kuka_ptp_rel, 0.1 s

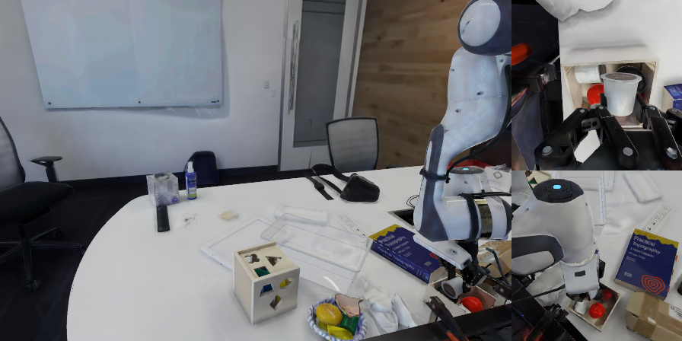R joints 11 35 -15 -156 29 189 55, 318 -133 95, -5 -21 -98, 100 3 -6, 39. Camera -147 609 661, 90 -28 -35, -29 -96 3

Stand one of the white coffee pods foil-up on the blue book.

PTP_REL {A1 -7.31, A2 -1.93, A3 4.48, A4 1.36, A5 -0.21, A6 -2.23, A7 -2.05}
GRIP(0.0)
